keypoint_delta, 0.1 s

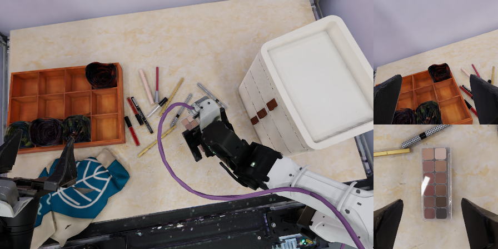R 46 690 134, -44 70 56, 82 6 56, 77. L -272 446 76, 15 -13 98, 98 15 -13, 89. Camera 764, 0 97 23, 100 0 0

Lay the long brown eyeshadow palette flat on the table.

R501502500499504496506501501
